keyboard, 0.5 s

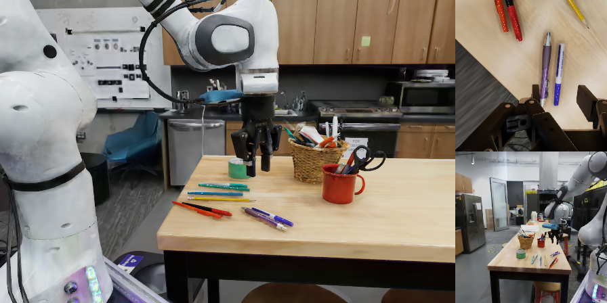R 65 220 645, 2 100 -3, 73 1 69, 42. Camera 337, 0 27 96, 100 1 0

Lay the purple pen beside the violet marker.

> f2 s1 x1
